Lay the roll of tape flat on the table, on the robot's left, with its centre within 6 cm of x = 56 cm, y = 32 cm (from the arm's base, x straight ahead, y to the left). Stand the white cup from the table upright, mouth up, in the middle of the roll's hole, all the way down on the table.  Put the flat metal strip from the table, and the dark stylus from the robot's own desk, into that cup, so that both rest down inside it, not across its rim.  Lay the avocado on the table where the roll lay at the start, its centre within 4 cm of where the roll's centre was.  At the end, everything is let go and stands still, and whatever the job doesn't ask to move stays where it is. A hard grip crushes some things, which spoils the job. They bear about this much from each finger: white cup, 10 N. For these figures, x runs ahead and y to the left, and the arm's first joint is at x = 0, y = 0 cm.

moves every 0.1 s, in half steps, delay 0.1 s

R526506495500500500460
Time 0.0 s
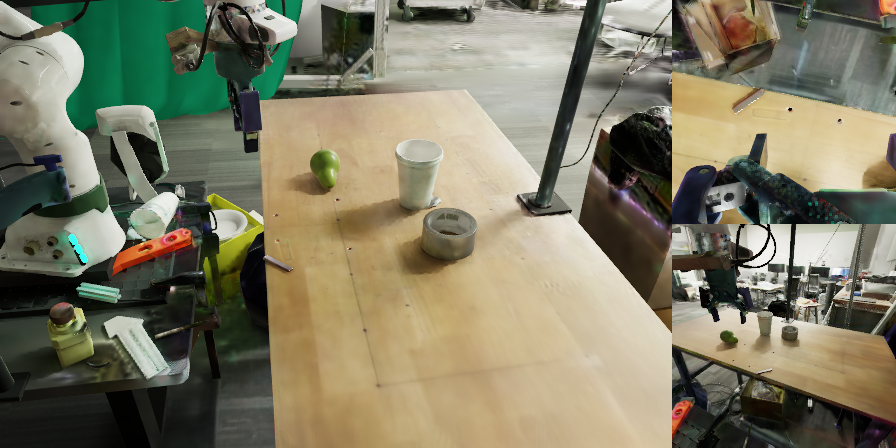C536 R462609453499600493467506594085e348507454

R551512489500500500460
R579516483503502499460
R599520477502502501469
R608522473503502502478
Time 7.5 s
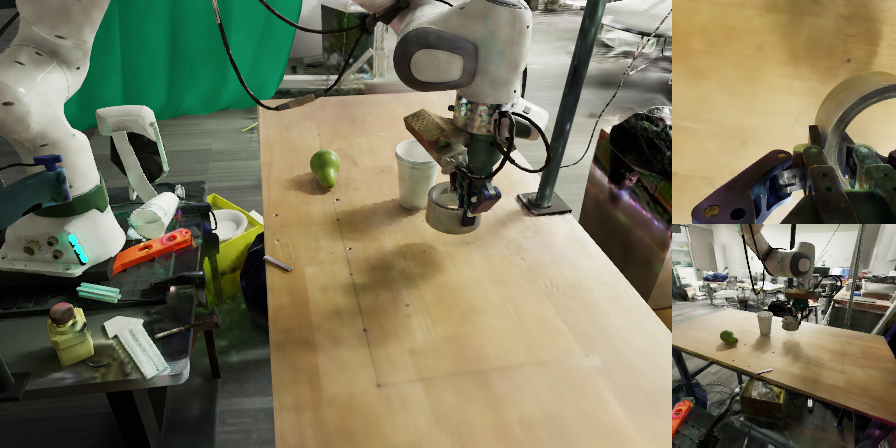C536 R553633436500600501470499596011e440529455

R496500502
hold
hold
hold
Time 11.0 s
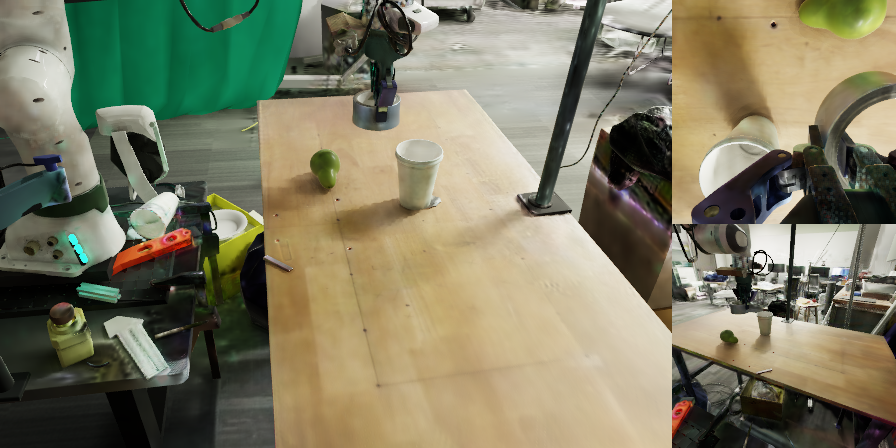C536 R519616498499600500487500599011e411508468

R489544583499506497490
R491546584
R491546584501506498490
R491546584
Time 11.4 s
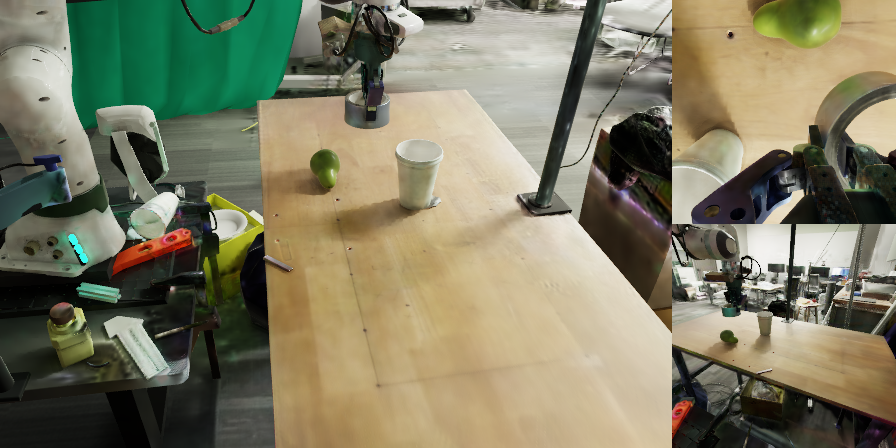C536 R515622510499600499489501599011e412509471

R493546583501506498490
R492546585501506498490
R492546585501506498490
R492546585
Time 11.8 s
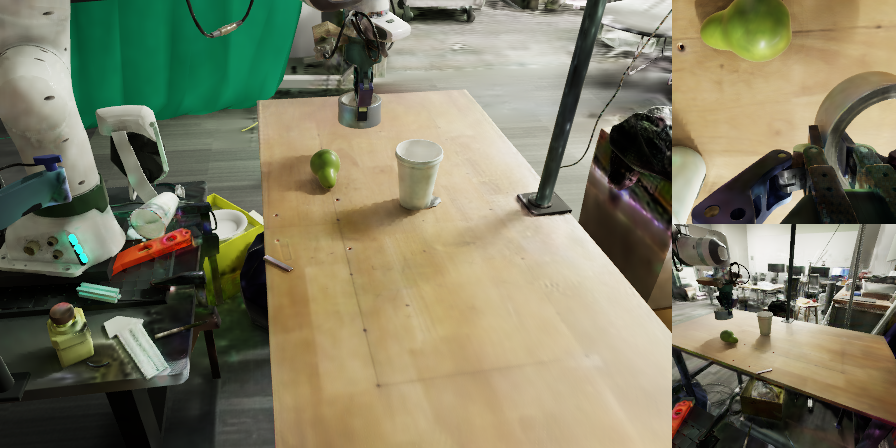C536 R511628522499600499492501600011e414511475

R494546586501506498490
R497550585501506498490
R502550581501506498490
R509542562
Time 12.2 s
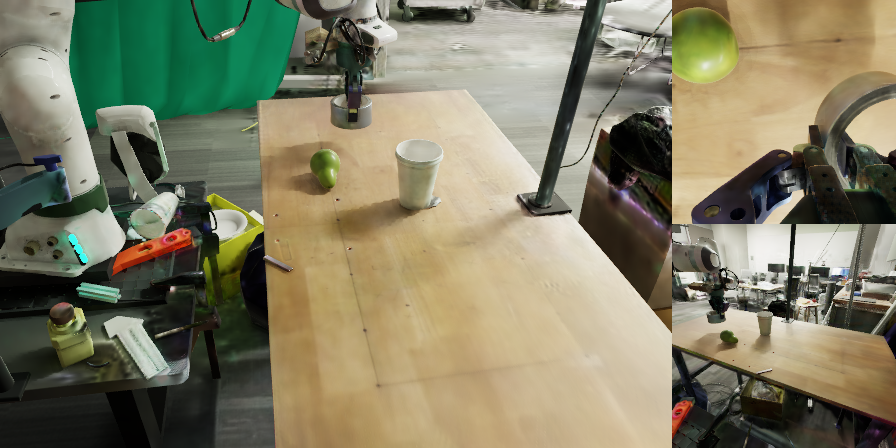C536 R507634533499600499495501600011e416513479

R514542549
R519542538
R519540533
R518538532
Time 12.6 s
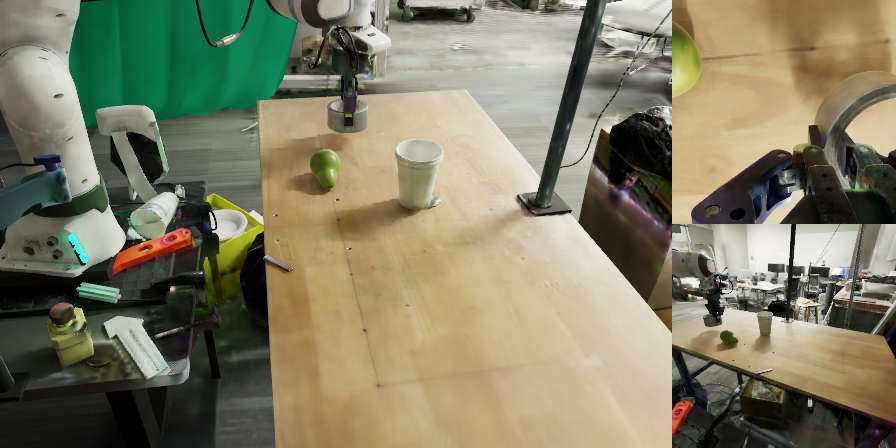C536 R505640540500600499496501600011e418515482

R518528528
R520526524
R521524520
R520524517
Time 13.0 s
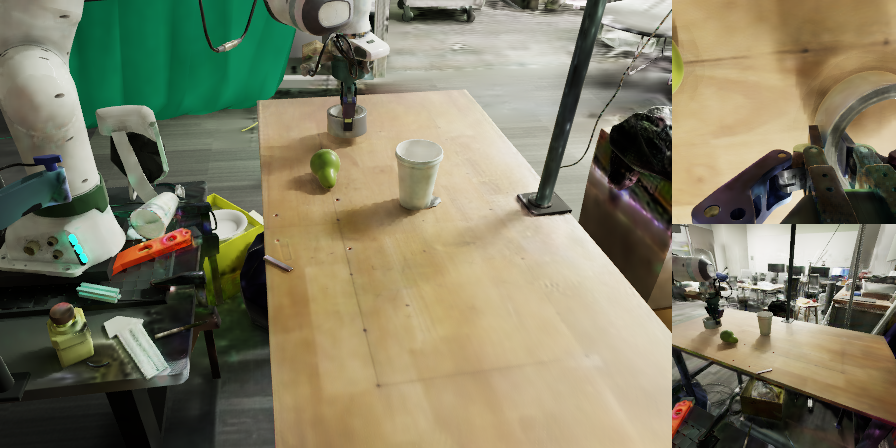C536 R505643541500600499496501600011e420517484

R521526515
R519524514
R519522514
R519520514
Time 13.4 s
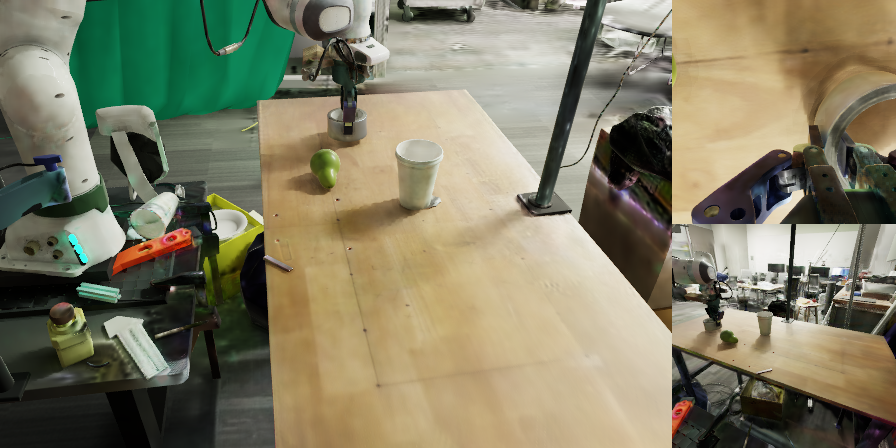C536 R505646541500600499496501600011e421518484

R519516514
R519512514
R519510514503502499529
R519508514503502499529
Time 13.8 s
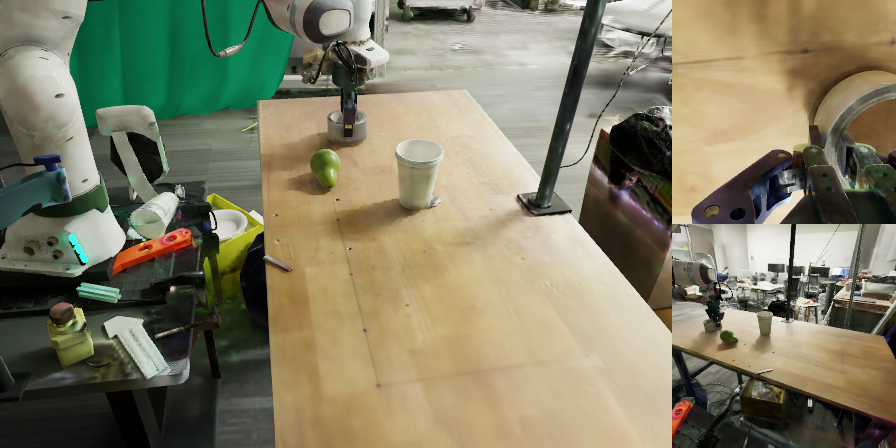C536 R505647541500600499496501600011e422518485

R516508512503502499528
R511508509502502501520
R507508504502502501511
R502504501
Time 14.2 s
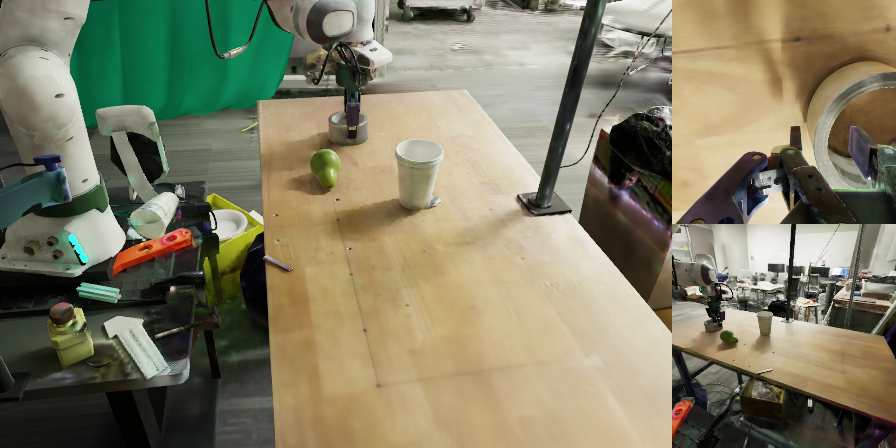C536 R507648543500600500497500600039e423520485

hold
hold
R497496501
R496496500
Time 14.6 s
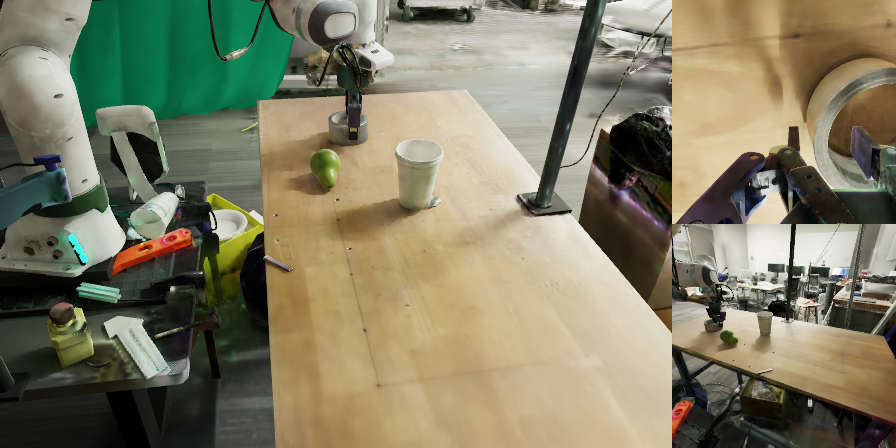C536 R508648543500600500497500600040e424520486

R496498500
R497498498
R497498498
R497498498
R497498498
R497464498
R497432498
R494408487497506498500
R487396475491510495500
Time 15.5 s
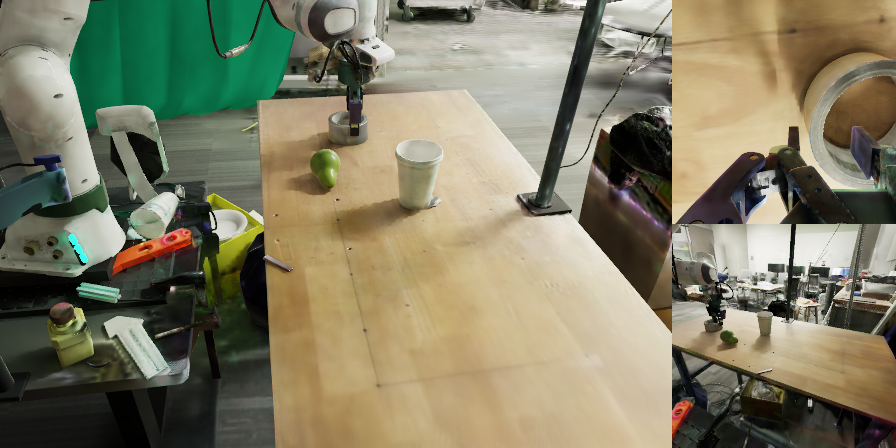C536 R509644544502600501498499600040e422519485

R483402459485522486540
R478414444479530480540
R472428431473534476540
R467436423472536473534
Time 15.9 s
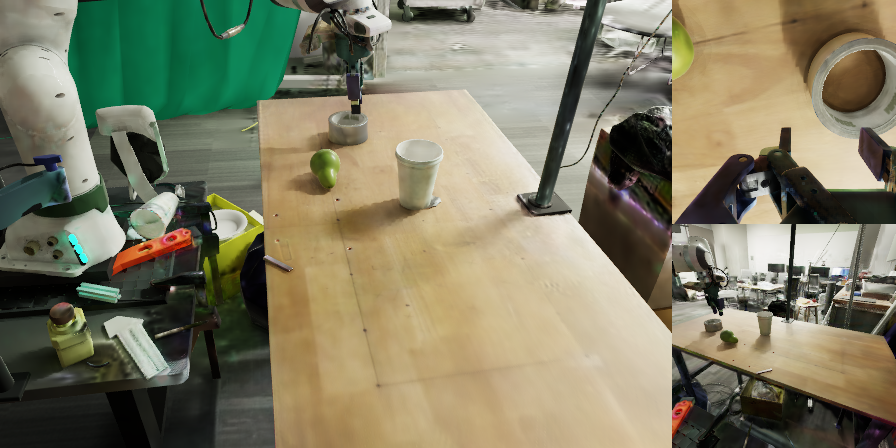C536 R510630540509600496509503600056e415513481

R469438420472538473525
R470438416473540472516
R476440413473540472507
R480444410473540472500
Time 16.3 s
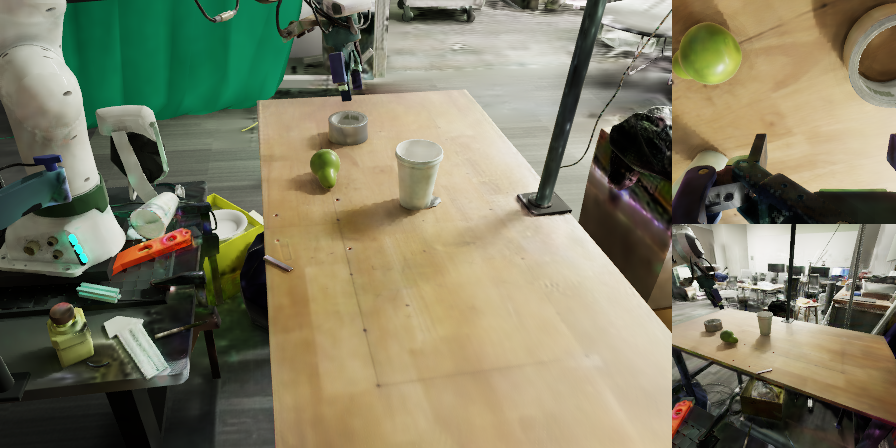C536 R508621531521596481530512595085e407509478

R490452409473540472500
R500458408474540470500
R515472411474538470500
R527484414474538470500
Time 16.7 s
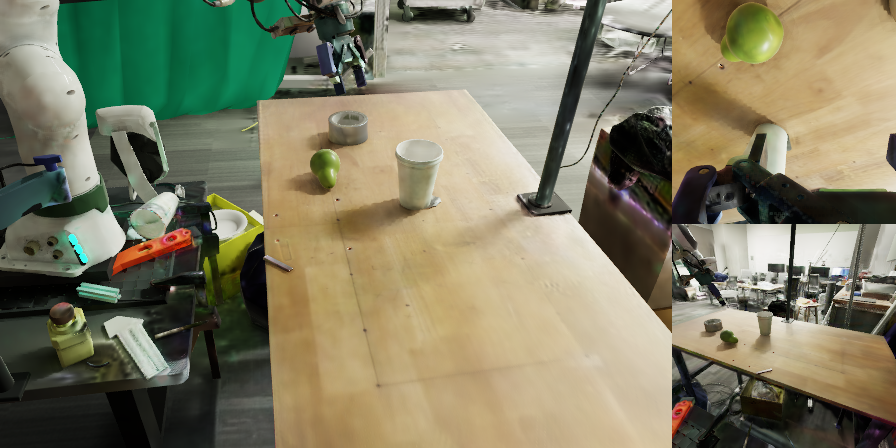C536 R508614518530588463553516583085e403506476

R539502421473540472500
R548516431473540472500
R560530445471540470500
R571536457470540469500
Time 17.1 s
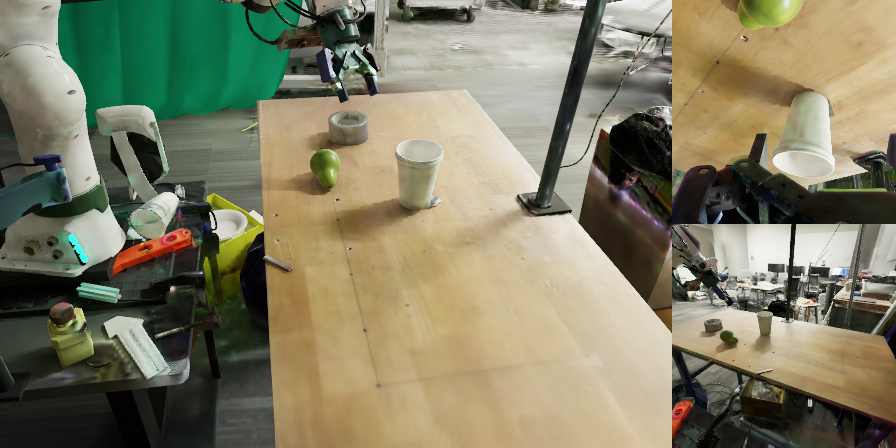C536 R512614508533580450570515570085e405508477

R577540467470540469500
R580544474470540469500
R578542480470536469500
R572536486472532473500
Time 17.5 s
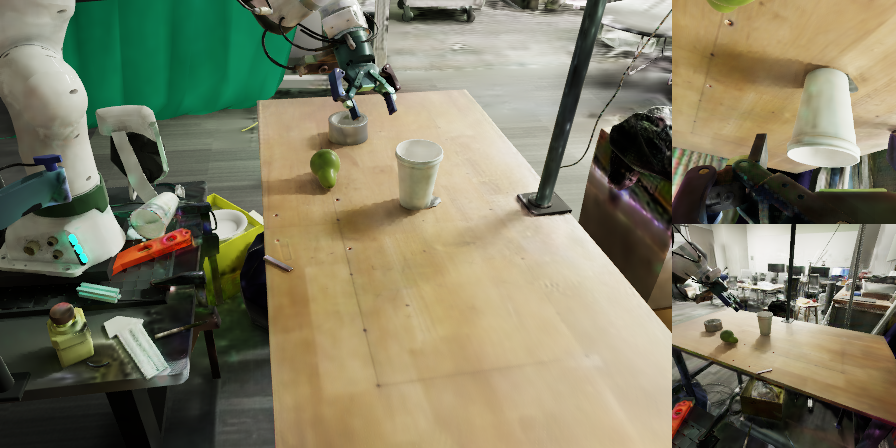C536 R521622501531568434586510550085e415516486

R565528490474528477500
R550514495480518483500
R544506497481514486500
R537502497482512487500
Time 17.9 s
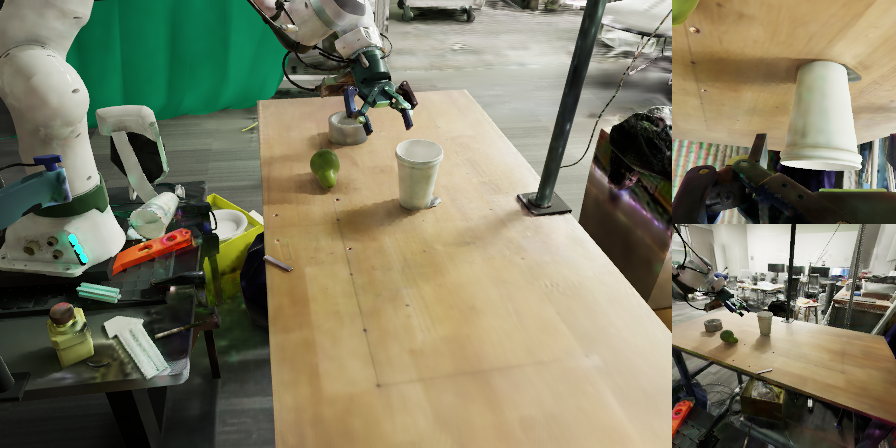C536 R528628500528561426592506539085e423524494

R533500497482512487500
R531500496483510490500
R528502496485510491500
R526502495485510491500
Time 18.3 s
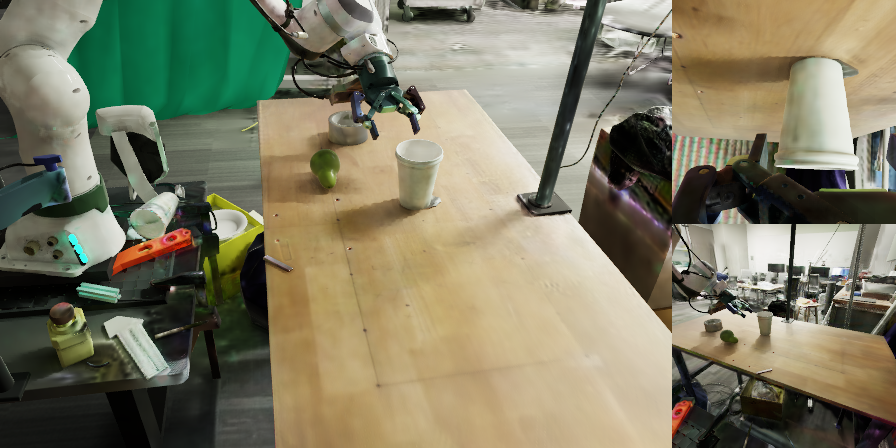C536 R531629499526557422594502533085e426529497

R525502497485510491500
R522500499486508492500
R516496501487506494500
R511494502490504496500
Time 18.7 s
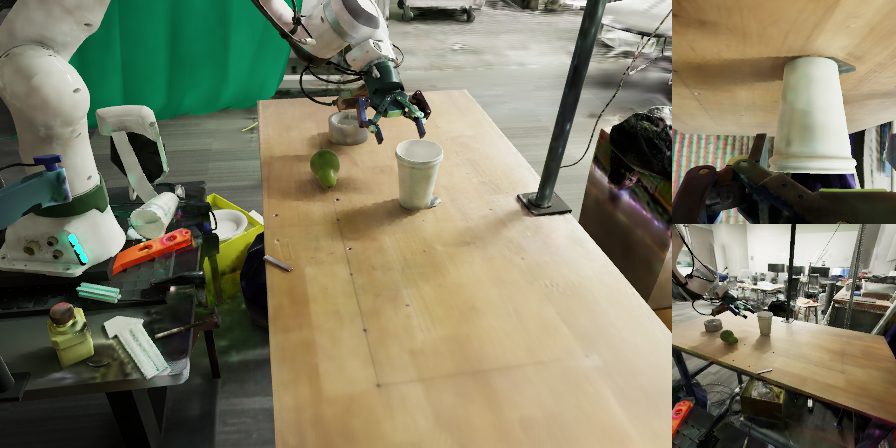C536 R533631498525554419596500530085e429532499

R508490502489502498500
R506490501491500499500
R504490500491500499500
R503492502493500500500
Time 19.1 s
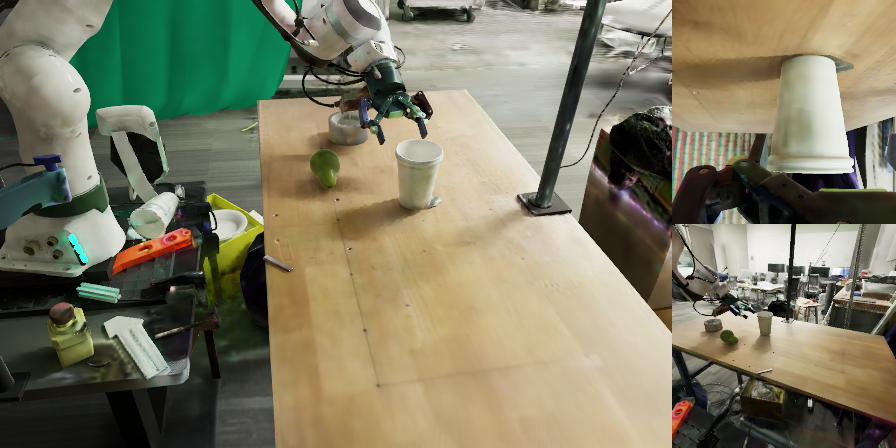C536 R534630498525552418596499529085e429534500

R503496502
R503498499
hold
R502498497
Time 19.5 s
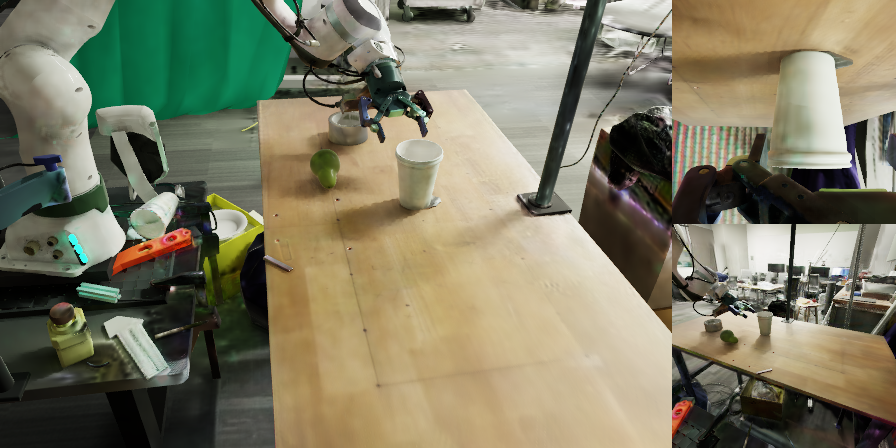C536 R534630499525550417596500528085e429535501

hold
hold
hold
hold
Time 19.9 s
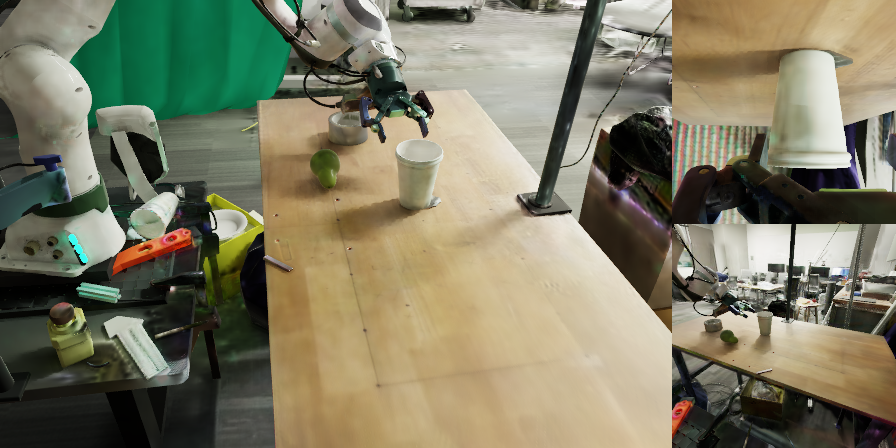C536 R534630498525550417596500528085e429535501

hold
R501510479
R505522458
R506534440
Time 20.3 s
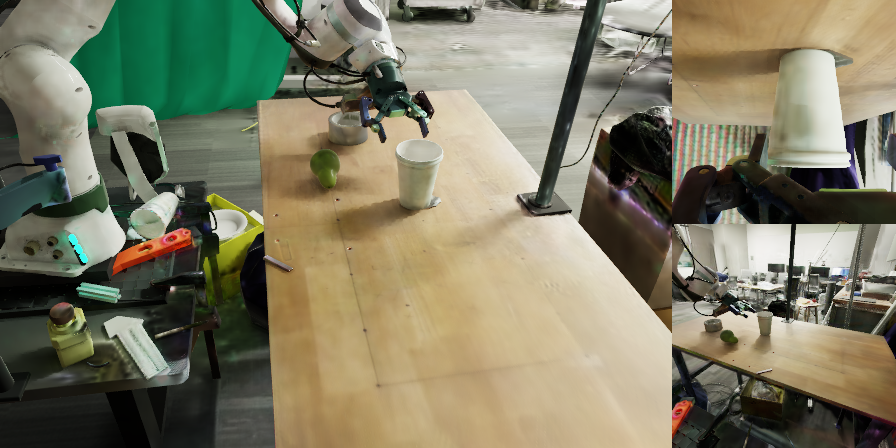C536 R534630497524550417596501528085e430535501

R510546431
R511550432
R512550439506498499500
R511546448507498497500
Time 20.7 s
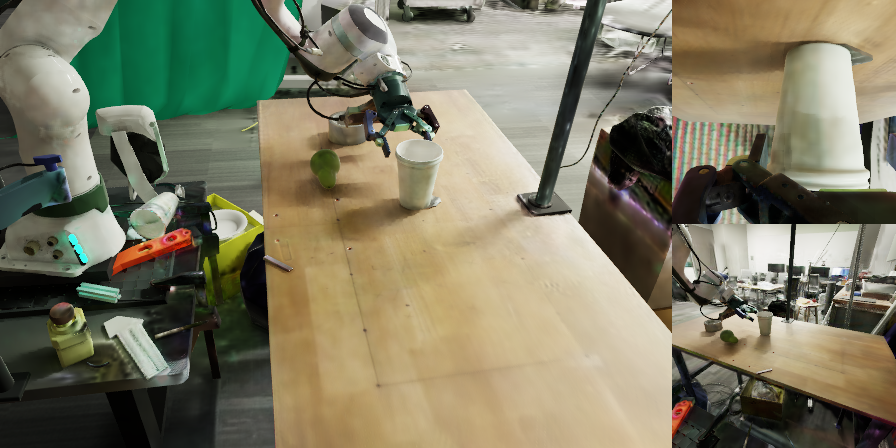C536 R537635486523548415596503528085e432536499

R510542457505498496500
R507536466506498494500
R504532474506498494500
R502526485506498494494
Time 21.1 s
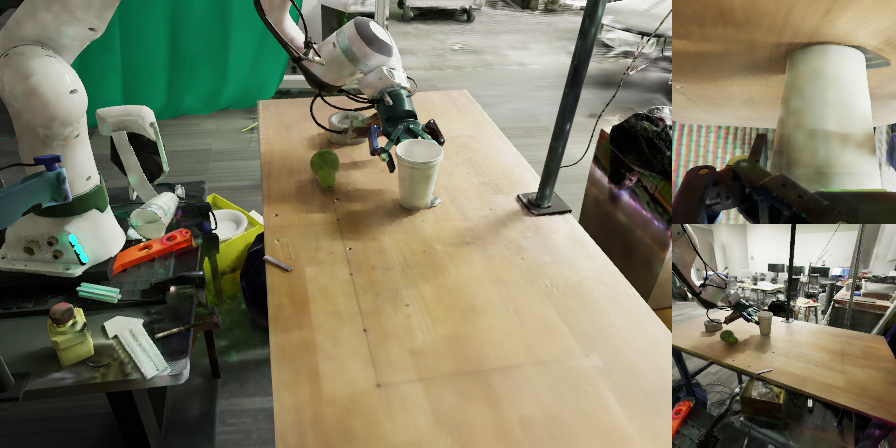C536 R538638480523548415596504528085e433536498

R500520493506498494494
R499518497506498494495
R498516499509498494500
R498500499509498494500
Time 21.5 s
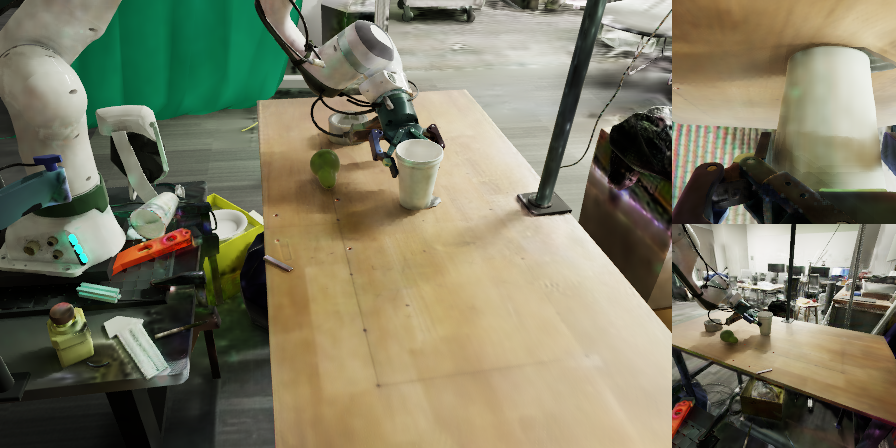C536 R539639479523548415596504528079e434537497

R498482499509498494500
R497458498506498494500
R496440500505500496500
R494412499505500496500
